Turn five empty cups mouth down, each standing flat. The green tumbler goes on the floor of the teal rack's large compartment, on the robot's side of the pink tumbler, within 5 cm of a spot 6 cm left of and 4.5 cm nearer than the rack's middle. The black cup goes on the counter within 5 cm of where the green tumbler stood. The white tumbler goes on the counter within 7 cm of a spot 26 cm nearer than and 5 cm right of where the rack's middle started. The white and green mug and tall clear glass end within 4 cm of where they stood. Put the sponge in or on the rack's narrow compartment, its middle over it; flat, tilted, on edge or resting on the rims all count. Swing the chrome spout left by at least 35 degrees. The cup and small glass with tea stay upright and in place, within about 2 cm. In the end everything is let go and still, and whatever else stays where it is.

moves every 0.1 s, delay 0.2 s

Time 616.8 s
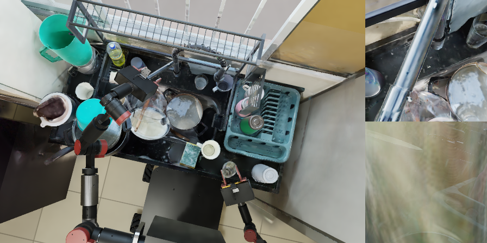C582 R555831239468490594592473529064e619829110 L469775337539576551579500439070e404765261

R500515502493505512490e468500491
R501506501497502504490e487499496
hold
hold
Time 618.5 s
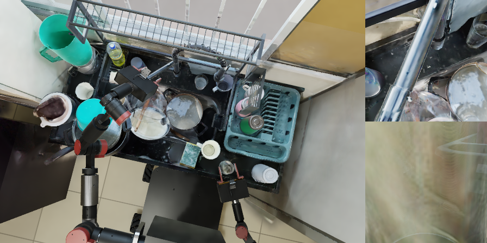C582 R556842241478497597597499522071e605831105 L469775337539576551579500439070e404765261

R504487481
R508475463
R507474464502494501500
R505475472503488502500
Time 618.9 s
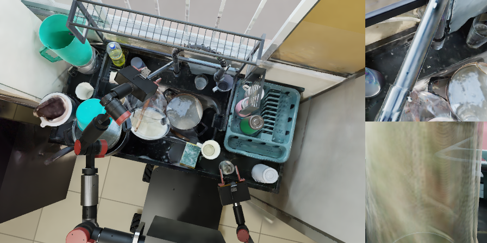C582 R557838236478497598598500522071e608828102 L469775337539576551579500439070e404765261

R505476475504485501500
R505475475504485501500
R504475474504485501500
R504475474504485501500
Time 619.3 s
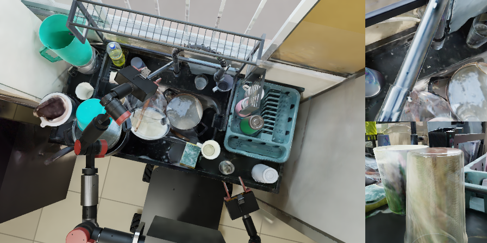C582 R559827223461492592592502539071e631817101 L469775337539576551579500439070e404765261

R504475474504485501500
R504475475504486501500
R502486485503492500500
R500497496
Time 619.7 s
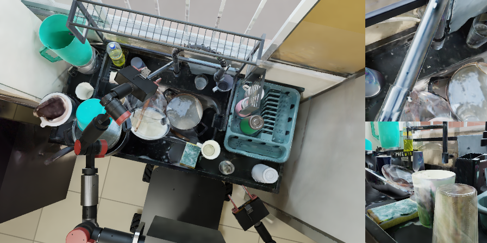C582 R561816212443485581581502558071e656802111 L469775337539576551579500439070e404765261

hold
hold
hold
L507512494498501502500e504505500
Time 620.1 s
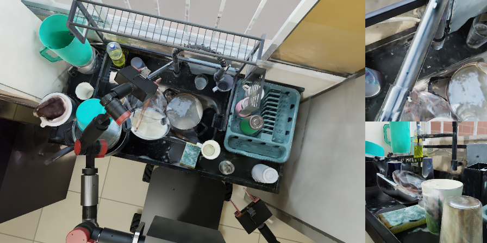C582 R562813210440483578579501561071e661797115 L469775337539576551579500439070e405766260

L524543476494501507500e516519498
L543578451491502512500e529538494
L557603424489504514500e539554486
L560607402488505514500e544562476
L559598384489506511500e547564466
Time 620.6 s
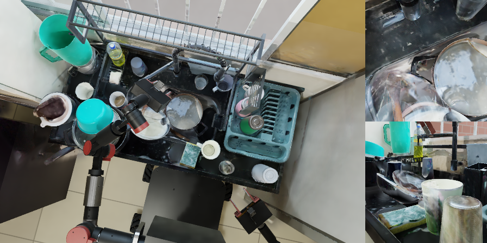C582 R562813210440483578579501561071e661797115 L482799323530585542578503438070e413777258

L553578377490506507500e543560458
L541554386492505503500e536548456
L529533408494503500500e527536461
L516515444496502499500e516521475
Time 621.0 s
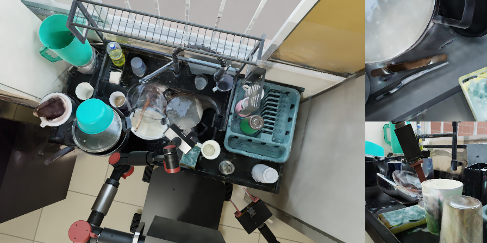C582 R562813210440483578579501561071e661797115 L506837274520594526573504432070e431801245

L507505478e506508490
L501501497
hold
hold
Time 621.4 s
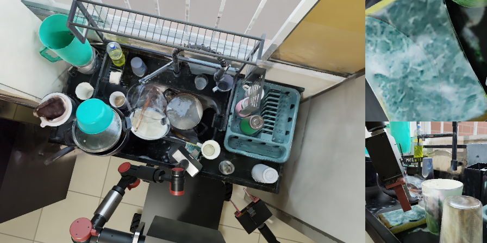C582 R562813210440483578579501561071e661797115 L513843254522595521570499429070e438810235

hold
L500506501500499500469
L499512501500499500469
L498514501500499500479
L499514501500499500492
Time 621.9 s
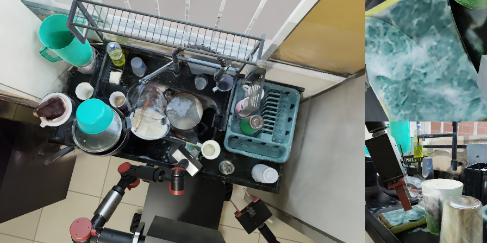C582 R562813210440483578579501561071e661797115 L512844254522595521571499430054e437810235

L499514501
L499514502
L499510502
L493505502500501500500
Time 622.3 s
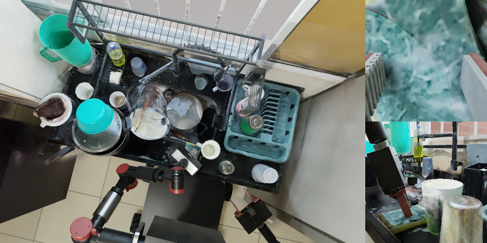C582 R562813210440483578579501561071e661797115 L512850255522595522572499431041e435813234

L488501504500503500500
L486501505500503500500
L487500505500503500500
L487500505500503501500
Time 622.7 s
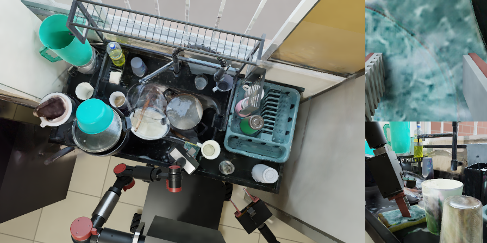C582 R562813210440483578579501561071e661797115 L509851256523595522570499429041e431814234

L492486503
L498472501
L492460501500500500529
L484452502500501499529
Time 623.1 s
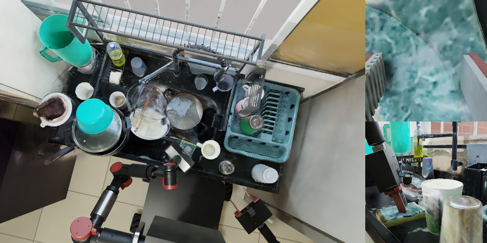C582 R562813210440483578579501561071e661797115 L504848258522595521568500427041e428813236

L481451503500500500519
L481451504501500500507
L491472502
L499492501
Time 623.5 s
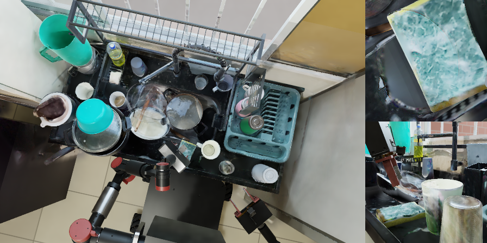C582 R562813210440483578579501561071e661797115 L498828259522595520568500427069e431806242

hold
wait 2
L500501502e499500500
L500502506502497499500e497501500
L501504512504494498500e494503499
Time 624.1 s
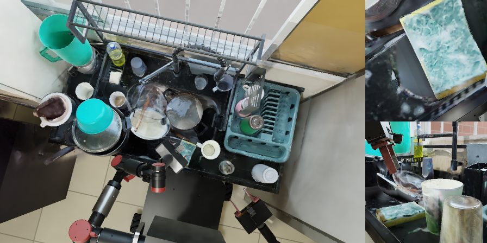C582 R562813210440483578579501561071e661797115 L496823259523595521568500426069e431803244

L501507518506492497500e492505499
L501508522508490496500e488506498
L501509526510489495500e486507498
L500509529512490495500e484508497
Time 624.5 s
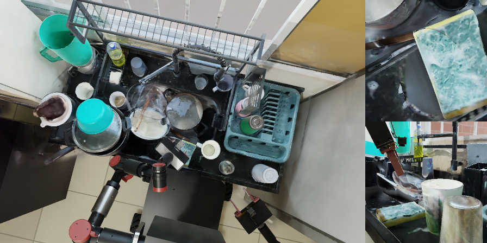C582 R562813210440483578579501561071e661797115 L497826265524592530575502434069e428805243

L500508531514490494500e482509496
L500506529515491493500e480510496
L500504527517493493500e479510495
L501502524518495492500e477510494
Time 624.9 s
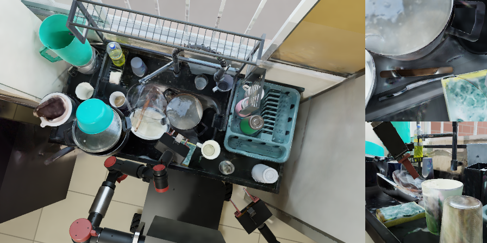C582 R562813210440483578579501561071e661797115 L497829278525582551585507447069e421808242

L504501518517498491500e476510493
L506500510517501492500e476510492
L508500501517504492500e476509491
L511501492515508492500e474509490
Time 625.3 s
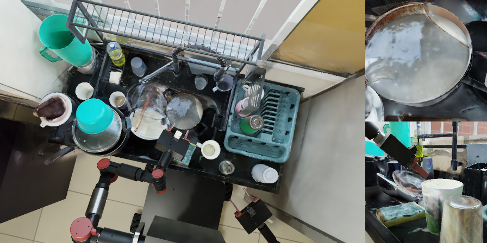C582 R562813210440483578579501561071e661797115 L498829287531563572589509455069e412812239

L513502483513510493500e475508489
L514504474512512493500e477507489
L515506466510514494500e477506489
L514508460508515495500e479505489
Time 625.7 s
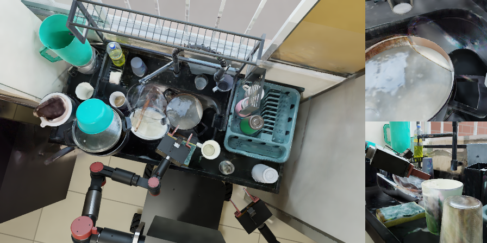C582 R562813210440483578579501561071e661797115 L504830282546541578584509446069e402816234

L513510454506516495500e479504489
L510512452504515496500e481503490
L508512452503514497500e484503490
L505511454502513498500e485502491
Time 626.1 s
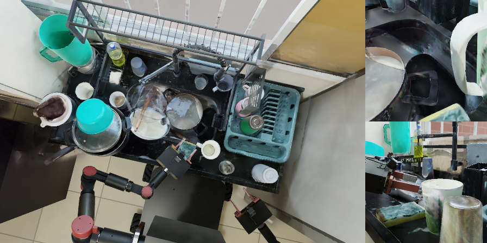C582 R562813210440483578579501561071e661797115 L510833264566528569570510429069e392818230

L503510458501512498500e486501492
L502508465500510499500e489500494
L501506475500507500500e493500496
L500503486500504499500e496500497
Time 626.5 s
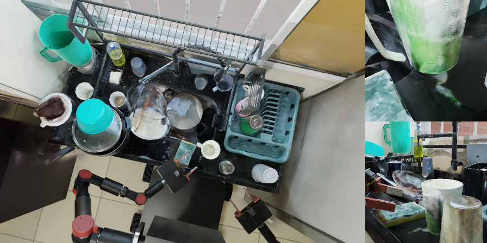C582 R562813210440483578579501561071e661797115 L513838245579524556556509418069e387819226

L500501494e498500499
hold
hold
hold
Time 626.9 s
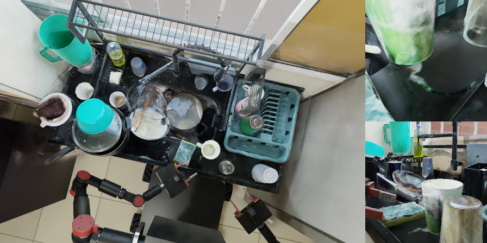C582 R562813210440483578579501561071e661797115 L513839239582524552551509415069e385819225

hold
L504503504499498500500e507504499
L516510514498491500500e527514493
L527517522495484499500e547523485
L529519523493481499500e556524478
L525517517493482500500e552519476
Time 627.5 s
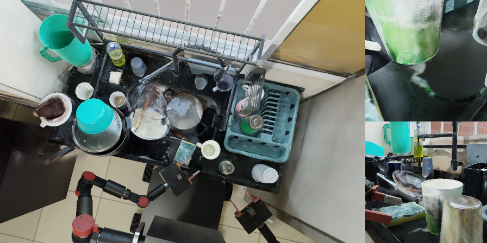C582 R562813210440483578579501561071e661797115 L517843243577525558559507419069e392822223

L517510507495488500500e537511482
L507504501498495500500e515504492
hold
hold
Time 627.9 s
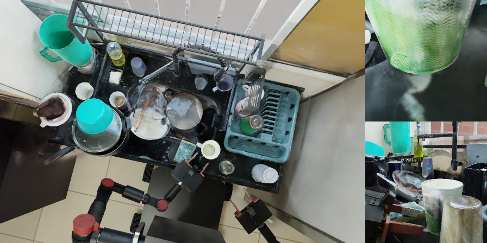C582 R562813210440483578579501561071e661797115 L526849250563530571575501434069e410829216

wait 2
L503501506
L505502511
L504501509
L505501507
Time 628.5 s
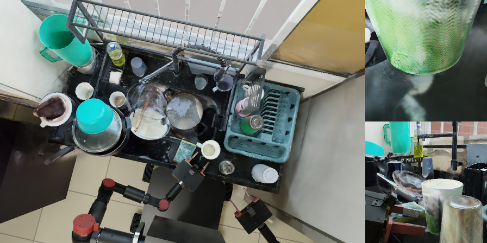C582 R562813210440483578579501561071e661797115 L527849251562531572576501434069e412829216

L508502509
L509501510
L510501510
L510502510
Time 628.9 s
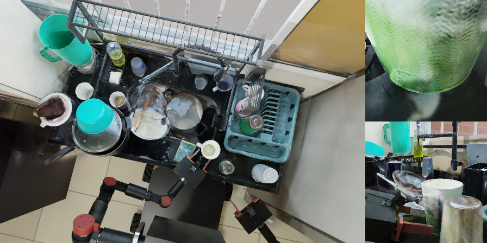C582 R562813210440483578579501561071e661797115 L529850255562531572576501434069e414828218

L508502509
L504500505
hold
L500500500500501500460
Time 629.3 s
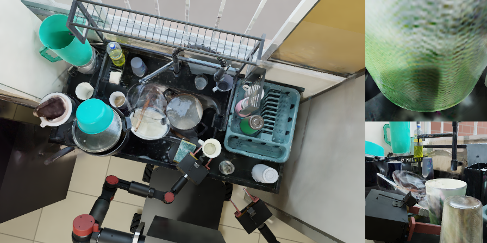C582 R562813210440483578579501561071e661797115 L532851259562531572576501434069e416827219

L500500500500501500460
L500500500500500500460
L500500500500500500460
L500500500499500500460
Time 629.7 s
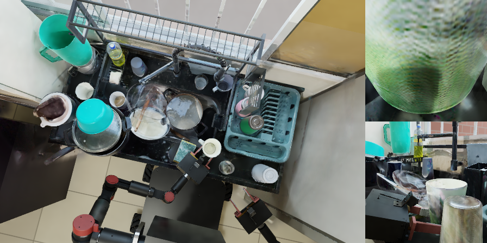C582 R562813210440483578579501561071e661797115 L533851259563531572575501434066e416827220

L500494500
L500489500
L500478503506500495490
L499469506512500490490
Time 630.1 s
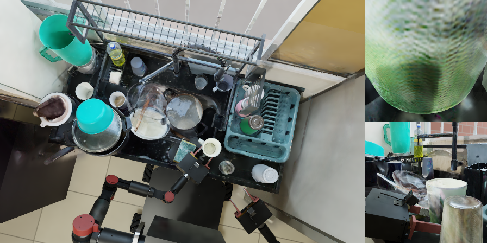C582 R562813210440483578579501561071e661797115 L533850259562532571575500434066e416827220

L498468507513500489490
L498467506513500489490
L498466506513500489490
L498467506513499489490
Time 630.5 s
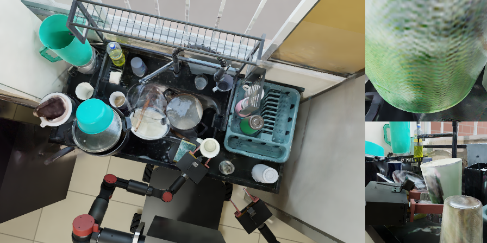C582 R562813210440483578579501561071e661797115 L532838262565511575576500435066e414827221

L498467506513499489490
L498466506513500489490
L499480504508500494490
L500494501
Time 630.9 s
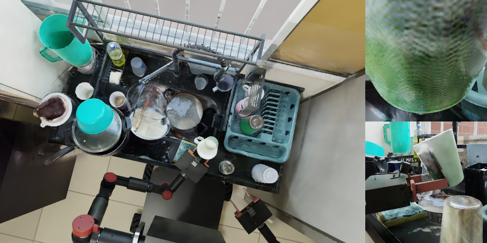C582 R562813210440483578579501561071e661797115 L531824264564486575576500435066e415825223

hold
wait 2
L500499500515495517490
L500499500530490535490
L500500500533490538490
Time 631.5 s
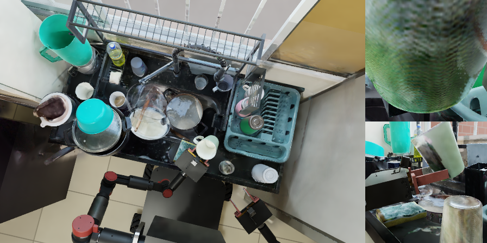C582 R562813210440483578579501561071e661797115 L531821265564481575577508437066e415824224

L500500500533490538490
L500500501533489538490
L500499501533489537490
L500499500533490537490
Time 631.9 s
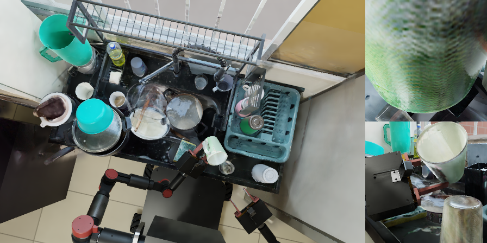C582 R562813210440483578579501561071e661797115 L531821265564481575557577471066e416822228

L500500500533490538490
L500499501533489537490
L500499501533489538490
L500499500533490538490
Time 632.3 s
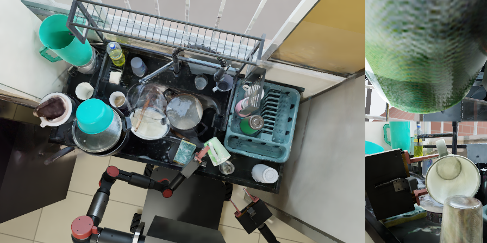C582 R562813210440483578579501561071e661797115 L531821265564480575502597524066e418819231

L500499500533490537490
L501500500533489538490
L501500500533489537490
L500499501518495520490
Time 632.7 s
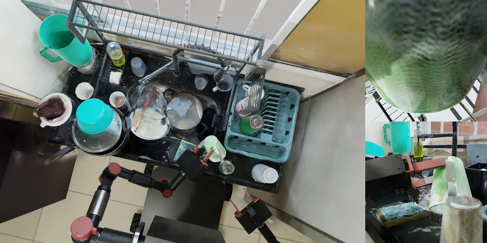C582 R562813210440483578579501561071e661797115 L531821265564481574445556562066e420816235

L500499501503499504490
hold
hold
hold
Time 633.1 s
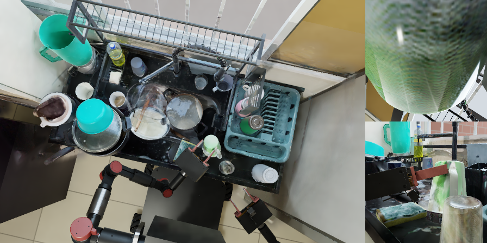C582 R562813210440483578579501561071e661797115 L531821265564481574430525567066e422814237

hold
L501505493504500502490e501506493
L502517478513498508490e503519478
L504526464519497512490e505528466
L504522467515498510490e504522471
L501511485506500504490e501509487
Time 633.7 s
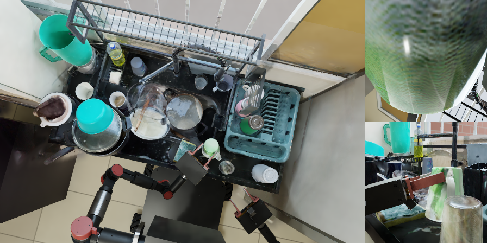C582 R562813210440483578579501561071e661797115 L532825259564476573427510568066e423818232

L500502497
hold
hold
hold
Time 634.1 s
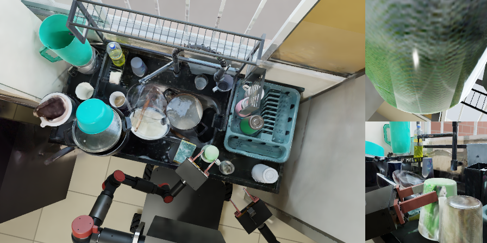C582 R562813210440483578579501561071e661797115 L532830253565473571427499568066e424823226

L500506500
L500512500
L500509500
L500503500
hold
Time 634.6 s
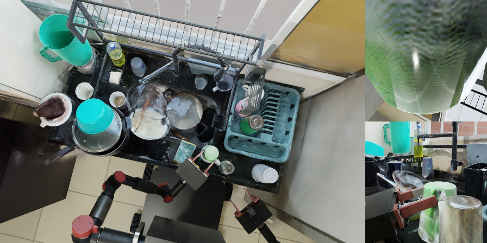C582 R562813210440483578579501561071e661797115 L533832253566473570427500568066e424823225

L500501500500500500514
L500501500500500500505
hold
hold
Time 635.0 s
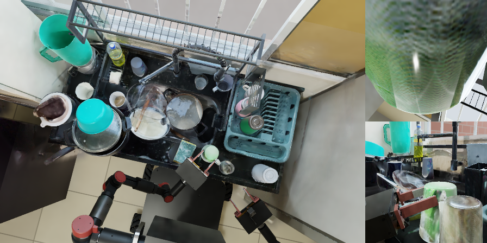C582 R562813210440483578579501561071e661797115 L533832253565472570427500568069e425823225

hold
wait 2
L488488487
L476477474
L474478488495503505500
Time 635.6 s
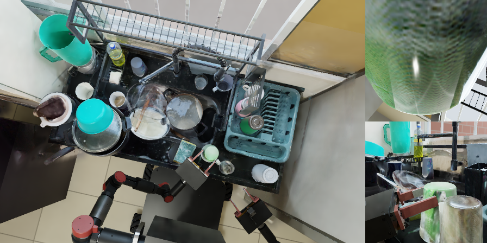C582 R562813210440483578579501561071e661797115 L532831252565472570427500568071e423823225

L476482504490507511500
L476481508488508512500
L475482510489508512500
L476482510489508512500
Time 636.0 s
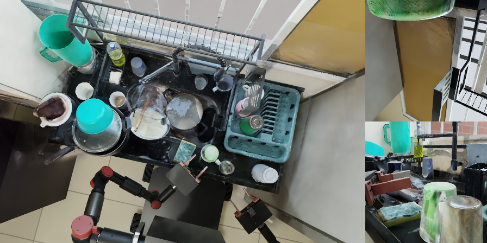C582 R562813210440483578579501561071e661797115 L521822247572486568431499573070e408819232

L476482509489508512500
L475482510490507512500
L475481509489507512500
L486489505476500495500
